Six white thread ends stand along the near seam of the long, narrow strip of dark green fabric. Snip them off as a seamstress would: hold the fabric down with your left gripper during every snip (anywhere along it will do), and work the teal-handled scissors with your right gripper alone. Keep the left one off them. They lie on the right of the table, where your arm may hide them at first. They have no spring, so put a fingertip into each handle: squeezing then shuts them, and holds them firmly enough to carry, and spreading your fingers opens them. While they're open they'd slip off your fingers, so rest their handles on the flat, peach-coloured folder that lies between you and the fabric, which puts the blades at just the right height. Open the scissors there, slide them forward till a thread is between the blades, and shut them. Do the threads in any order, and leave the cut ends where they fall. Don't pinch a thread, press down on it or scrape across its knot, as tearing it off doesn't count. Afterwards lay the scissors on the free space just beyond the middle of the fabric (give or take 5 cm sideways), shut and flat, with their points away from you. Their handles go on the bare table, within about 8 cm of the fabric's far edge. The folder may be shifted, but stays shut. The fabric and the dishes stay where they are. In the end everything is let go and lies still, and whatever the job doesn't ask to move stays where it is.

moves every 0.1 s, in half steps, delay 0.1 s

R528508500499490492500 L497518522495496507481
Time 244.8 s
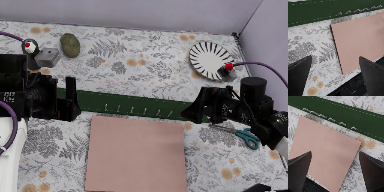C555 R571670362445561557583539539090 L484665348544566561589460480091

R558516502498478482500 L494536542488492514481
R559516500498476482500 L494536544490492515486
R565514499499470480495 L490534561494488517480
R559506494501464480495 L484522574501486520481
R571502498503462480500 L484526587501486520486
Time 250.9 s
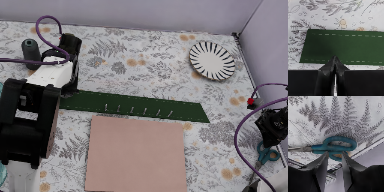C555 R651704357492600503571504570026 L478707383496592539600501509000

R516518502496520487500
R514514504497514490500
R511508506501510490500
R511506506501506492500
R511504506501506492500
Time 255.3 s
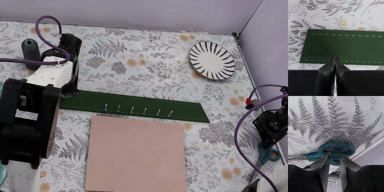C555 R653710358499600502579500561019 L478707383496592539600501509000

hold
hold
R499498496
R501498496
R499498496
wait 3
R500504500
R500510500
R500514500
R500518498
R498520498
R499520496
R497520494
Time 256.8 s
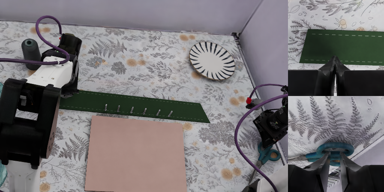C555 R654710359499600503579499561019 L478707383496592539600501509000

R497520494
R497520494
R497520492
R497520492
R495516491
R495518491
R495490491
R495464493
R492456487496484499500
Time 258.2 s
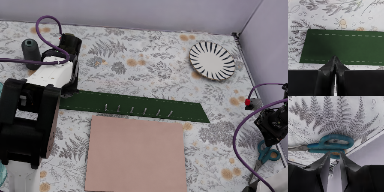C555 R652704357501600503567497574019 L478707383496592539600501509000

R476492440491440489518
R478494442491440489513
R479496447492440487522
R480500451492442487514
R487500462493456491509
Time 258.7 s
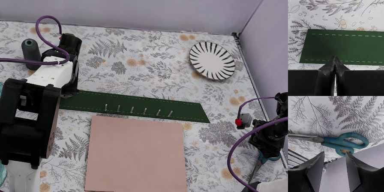C555 R646704347506600502535496593050 L478707383496592539600501509000

R492502469493458491513
R496502473493460491513
R494506471493460491510
R493506475495460489506
R495506479495458489505
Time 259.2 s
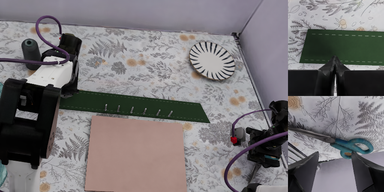C555 R645705342508600502514497599063 L478707383496592539600501509000

R496508483495460489500
R499510490495454489500
R503510494496450487500
R503508496497460490500
R504502499497472492500
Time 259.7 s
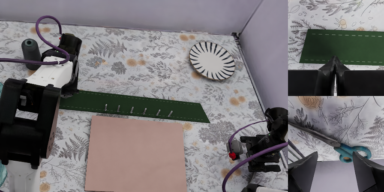C555 R644707339511599502490499600067 L478707383496592539600501509000

R504498501499484492500
R504498499499490494500
R505498497499492494500
R503498494499494496500
R503498494499496496500
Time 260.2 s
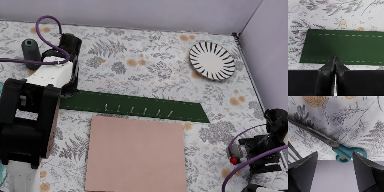C555 R644707340512599503484499599067 L478707383496592539600501509000

R501500496
hold
hold
hold
hold
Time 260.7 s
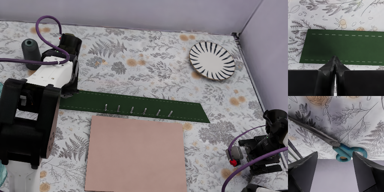C555 R644707339514599503482500598067 L478707383496592539600501509000

hold
R498510500
R498516502
R498522502
R497522506
R497522508
R499518510
R499516510
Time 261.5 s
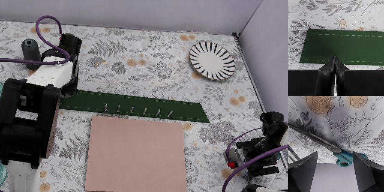C555 R644711339514599502481501598067 L478707383496592539600501509000

R499514508
R499512506
R501508504
R501504504
R501504504
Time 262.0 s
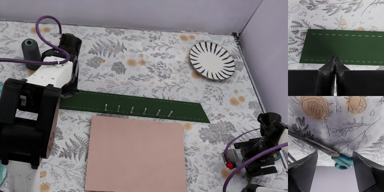C555 R643712340514599503480500598067 L478707383496592539600501509000

R502504502
hold
R502502502500504500460
R500502500500504500460
R500502498498502500460
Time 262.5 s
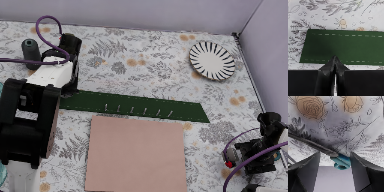C555 R644713341514599504482499598030 L478707383496592539600501509000

R499500494498502502470
R499500496498500502475
R497500495498500502481
R497500495498500502481
R497500495498500502481
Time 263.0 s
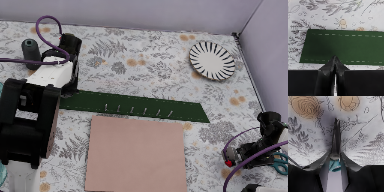C555 R644713341515599504483499599020 L478707383496592539600501509000

R497500495
R499500496
R499500496
R499500496
R499500496
R499500496
R499500496
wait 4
R486498502500510500490
R473498504500520500490
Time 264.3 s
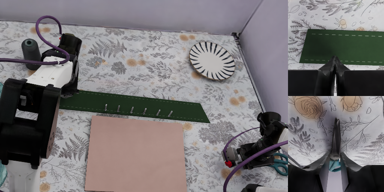C555 R644713340515599503483500599020 L478707383496592539600501509000

R456496512500534500490
R447496519504544501490
R439496532506554501490
R438496542510560501490
R440496554512564502490
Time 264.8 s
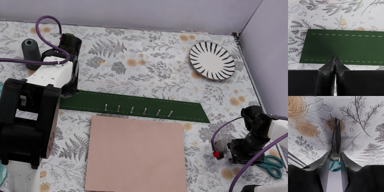C555 R635712341516599495500505600020 L478707383496592539600501509000

R445496561514562502490
R460496555516548502490
R468498556516544502490
R475498553516540502490
R474498555514538500490
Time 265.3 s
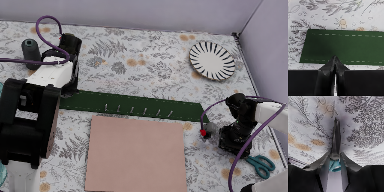C555 R627712347515598489530506595020 L478707383496592539600501509000

R479498550516526500490
R482498546516524502490
R484498544516524502490
R483500548514528502490
R485500548514526502490
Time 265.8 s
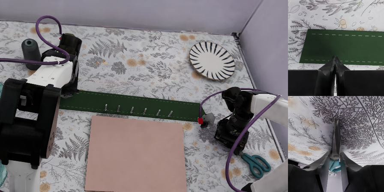C555 R625712350515598487546505589020 L478707383496592539600501509000

R486500546514528500490
R486500546514530500490
R488500545516524502490
R491500539516516502490
R493500535516508502490
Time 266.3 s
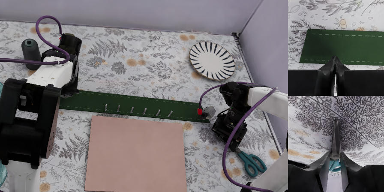C555 R623712353514598485560504580020 L478707383496592539600501509000

R493500533516504502490
R495500534514502502490
R495500534514500502490
R495500534514500502490
R498500528512498502490
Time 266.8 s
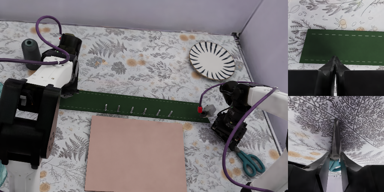C555 R622712355513598487562502579020 L478707383496592539600501509000

R500500518508498501490
R501500508
R501500504
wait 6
R500500502502500500515
R500500502502500500515
R500500502502500500514
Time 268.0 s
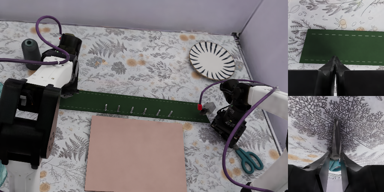C555 R622712357512599490562500579031 L478707383496592539600501509000

hold
hold
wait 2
R500484498502502502500
R502468498505502507500
R505448495514506516500
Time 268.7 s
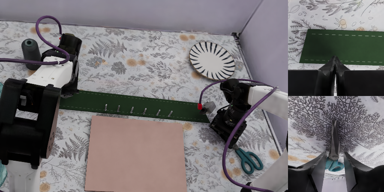C555 R622712358512599491562499579033 L478707383496592539600501509000

R506430489523510525500
R519438466526514532500
R526456439523512535500
R536488416517510537500
R531502417515506538500
